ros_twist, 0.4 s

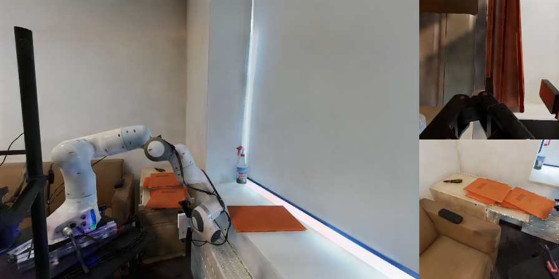R 452 -185 -4, 34 94 2, -1 -2 100, 55. Camera -348 -858 546, 86 50 -11, 51 -86 3

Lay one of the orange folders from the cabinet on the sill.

twist: {linear: {x: 0.002, y: 0.001, z: 0.000}, angular: {x: 0.00, y: 0.00, z: 0.00}}
gripper: {position: 0.055}
